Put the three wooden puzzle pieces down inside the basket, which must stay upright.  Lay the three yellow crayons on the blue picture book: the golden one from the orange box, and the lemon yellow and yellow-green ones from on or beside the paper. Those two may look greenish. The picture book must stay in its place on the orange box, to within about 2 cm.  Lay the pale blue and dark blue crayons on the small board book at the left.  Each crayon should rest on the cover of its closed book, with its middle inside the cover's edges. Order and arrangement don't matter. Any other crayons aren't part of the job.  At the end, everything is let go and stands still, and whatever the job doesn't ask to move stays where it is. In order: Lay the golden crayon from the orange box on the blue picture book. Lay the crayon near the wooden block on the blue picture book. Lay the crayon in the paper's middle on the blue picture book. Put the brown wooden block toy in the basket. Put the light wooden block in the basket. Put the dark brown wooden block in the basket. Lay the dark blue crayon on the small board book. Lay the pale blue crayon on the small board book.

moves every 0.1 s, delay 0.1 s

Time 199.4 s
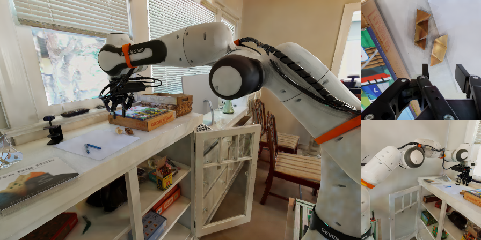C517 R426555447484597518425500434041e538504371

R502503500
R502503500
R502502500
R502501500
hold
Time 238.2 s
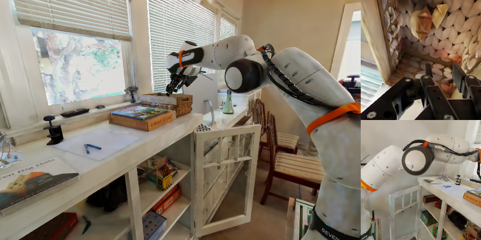C517 R478538530463581546456528415033e561504397

R486489454492505495500
R495497469494505495500
R495499469494505495500
R494499466494505495500
R490497459494504494500
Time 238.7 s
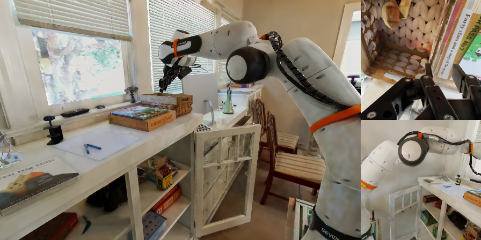C517 R471534516465584541455523414033e559497390

R492497467495504495500
R491497464495504495500
R491499463495505495500
R489501459495505495500
R493501468496504495500
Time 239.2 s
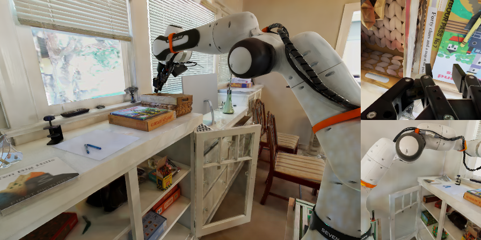C517 R465533502468587536456520413033e558493384

R492501466496504495500
R492502464496505495500
R489503460495505494500
R492502468496505495500
R491502467497505495500
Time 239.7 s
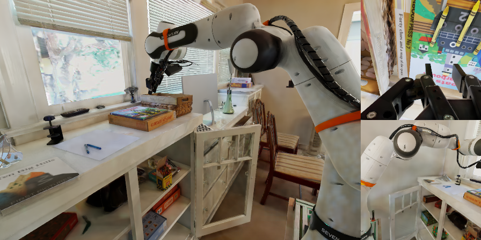C517 R458533488470590531456516412033e557490378

R491504467497505495500
R489505462496505494500
R492503470497505495500
R491503469497505495500
R490504467497505495500
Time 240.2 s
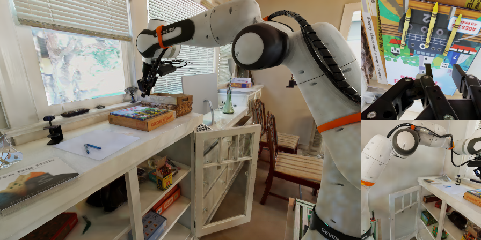C517 R452535476473592527455513411033e555488374

R488506462497505495500
R491504471498504495500
R490504469498504495500
R490505468497505495500
R487506463497505495500
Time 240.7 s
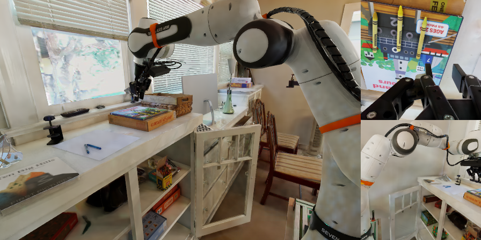C517 R446538463476594522455510411033e554487370

R490504472498505495500
R489505470498505495500
R488506468498505495500
R485508464497505495500
R488506472498504495500
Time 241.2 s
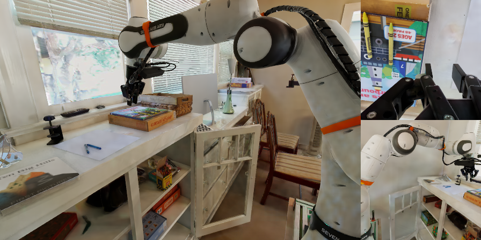C517 R441541450479596518455506411033e552487367

R487508472498504495500
R486509472498505495500
R482511468498505495500
R484509476499505496500
R482511475500505496500
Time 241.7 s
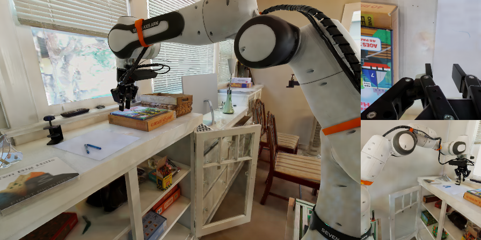C517 R436545436482597512454503411033e550488364

R481511474499505495500
R479513469498505495500
R482509478500505495500
R480509478500505496500
R478510476499505496500
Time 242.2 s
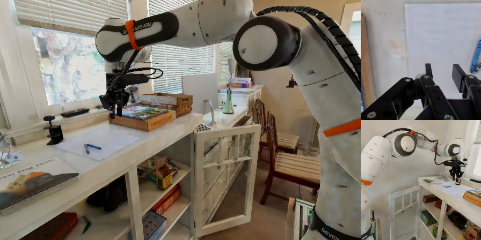C517 R430549424485598508454500411033e547489361

R477511473499505496500
R479508479499505496500
R480508482500505497500
R481506486501505497500
R483506488501505498500
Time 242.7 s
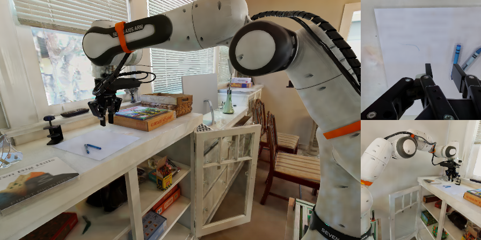C517 R425553413487599506453499412033e544492360

R484505489501505498500
R485504492501504498500
R487503494501504498500
R488502496501504498500
R488502497501505498500
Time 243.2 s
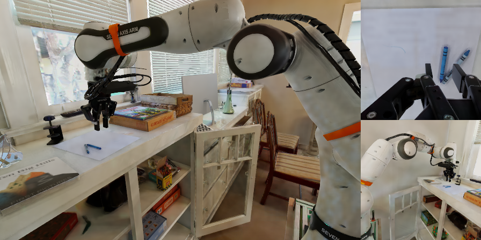C517 R423555408488599505453499412033e542493358

R488502497502505498500
R488502496502505499500
R490501498502504499500
R491500501502504499500
R492500504502504499500
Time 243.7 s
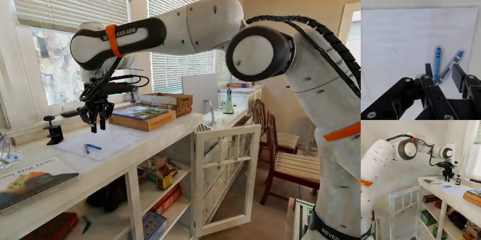C517 R421556405488599504453498412033e541494358

R492500505502504499500
R492500505502504499500
R492500505502504499500
R492498506502504499500
R492493506502503500500
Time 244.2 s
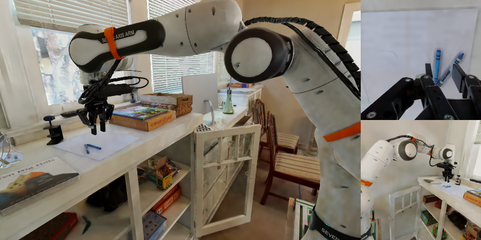C517 R421559405491599505451500413033e540495358

R492488506
R493484504501500503500
R495484502
R498489500
R500495498
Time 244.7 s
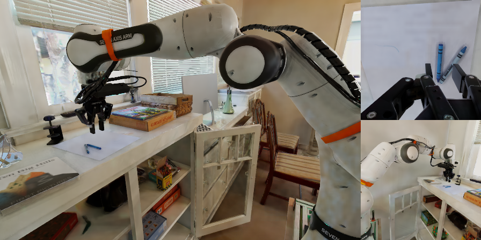C517 R419556407490599506449500414033e538498359

R501500498
R502502498
R502502499
R502502499
R502502499
R502502499
R502502499
R502501499
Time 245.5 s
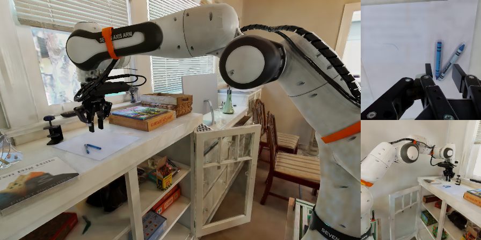C517 R419556407490599506449500414033e538498359

hold
hold
hold
hold
hold
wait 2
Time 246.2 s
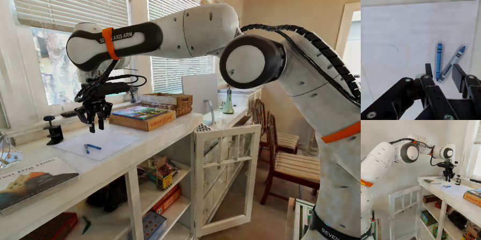C517 R420556406490599506450500414033e538497359

hold
hold
R498501501
R498501501
R498501501
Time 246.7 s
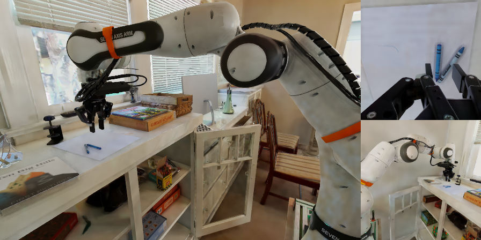C517 R420556406490599506450500413033e539497359

hold
hold
hold
R496514499500500500488
R494525498500500500488
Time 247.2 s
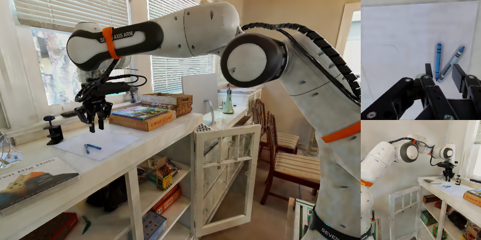C517 R419556406489599506450500413031e538497359

R493531497500499500490
R493533498
R493529500
R494524501
R495519501
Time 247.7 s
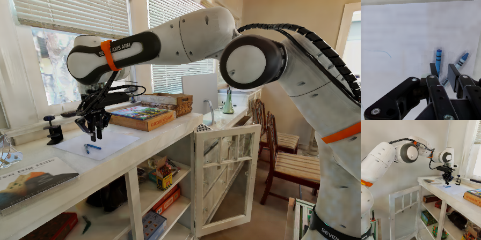C517 R418567405490599506451500413021e538498358

R495515501
R495513501
R495512501
R495513501
R495513501
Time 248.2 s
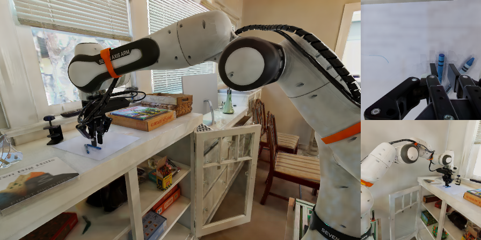C517 R418571406490599507451501413021e537499358

R495511500
R495508500
R495505500
R495503500
R495503500
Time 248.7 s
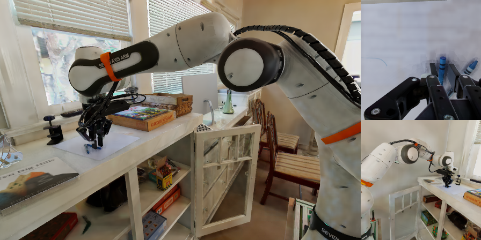C517 R418573406490599507451501413021e537499358

R495503500
R495503500
R495502500
R496501500
R496499500
R496498500
R498499500
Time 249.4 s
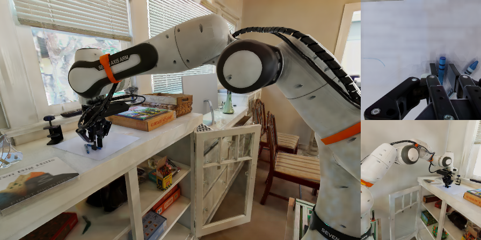C517 R417574406489599506451500413021e536500359

hold
hold
hold
hold
R502499500500500499478
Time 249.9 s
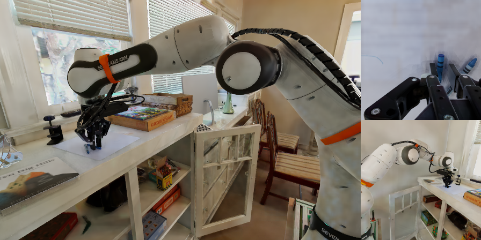C517 R416574406489599506451500413021e536500359

R502499500500500499478
R502499500500500499481
R502500500500500499490
R502500500500500499493
R502500500500500499493
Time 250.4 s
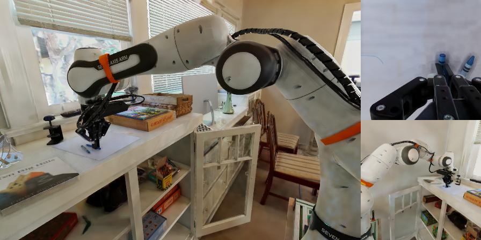C517 R416573406489599506451500413006e536500359

R501500501500500499493
hold
hold
hold
hold
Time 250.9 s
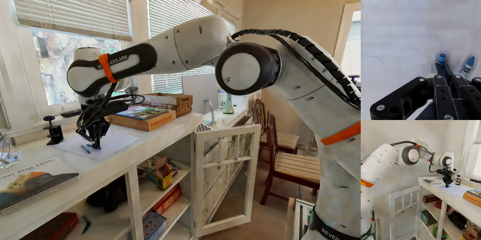C517 R416573406490599506451500413006e536501359

R501494500
R502487499
R504472498
R505459498
R505464498
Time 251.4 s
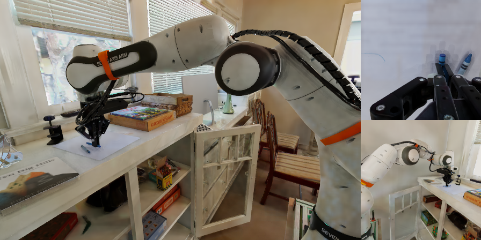C517 R416569405490599506451500413006e536501359

R506474499
R505487499
R505496500
R505498500
R504498500
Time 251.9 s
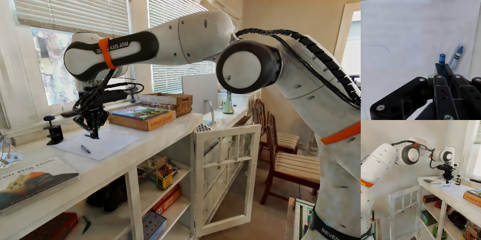C517 R417563405490599506451500413006e536500359

R504498500
R504498500
R504498500
R504499500
R504499500
R504500500
R503501499
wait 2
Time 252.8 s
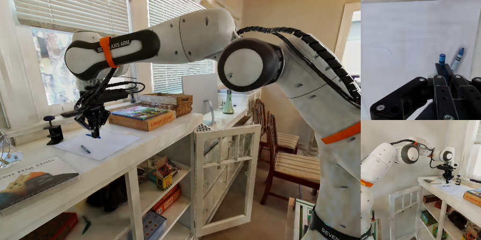C517 R418562405490599506451500413006e537499359

hold
R497500499
R497500499
R497500500
R497500501
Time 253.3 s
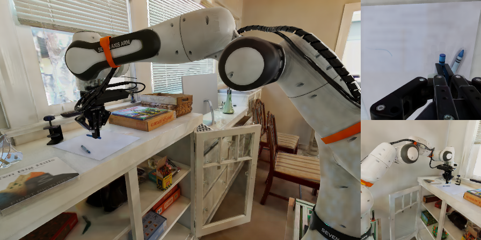C517 R418562405491599506451501413006e537499359

R497500501
R497500502
R498500502
R498500501
hold
hold
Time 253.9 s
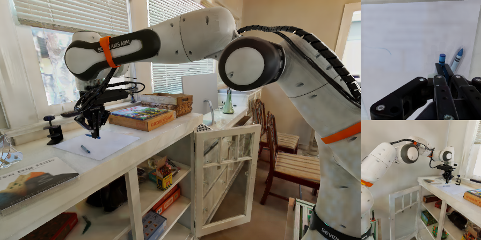C517 R418562405490599506451501413006e537498358

hold
R498490487
R496479474499501501493
R493474461
R493473454
R495476452499502499493
R496482453498503498493
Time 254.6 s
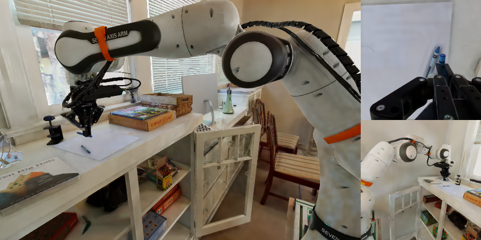C517 R414555393487599506451499413006e538497354

R496487454498503498493
R495490455498502498493
R494493455498502498493
R494495453498502498493
R493497454498502498493
